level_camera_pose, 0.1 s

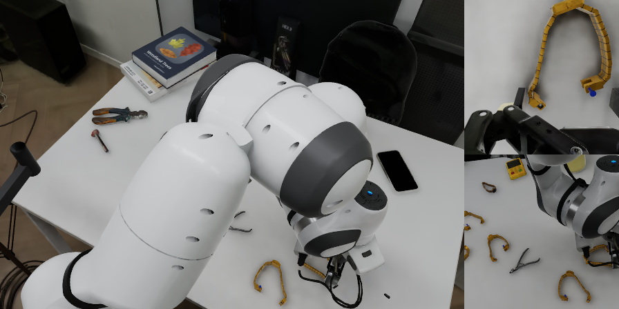R 253 955 387, 0 100 1, 38 -1 92, 89. Camera 962, 0 79 62, 100 0 0
R563739347500600501538499592089

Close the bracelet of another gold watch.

R564739350500600500525500597081
